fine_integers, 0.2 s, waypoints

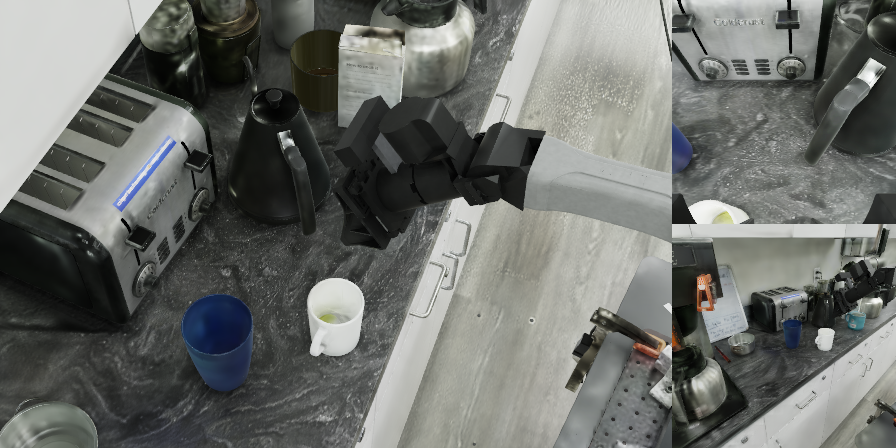R 516 69 137, 75 13 -65, 12 -99 -6, 43. Camera 194 686 1072, 30 -52 -80, -86 -51 1
51647,6942,13659,-27560,-1342,-12650,4283

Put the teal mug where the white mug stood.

49881,95,13659,-28443,328,-12646,4336
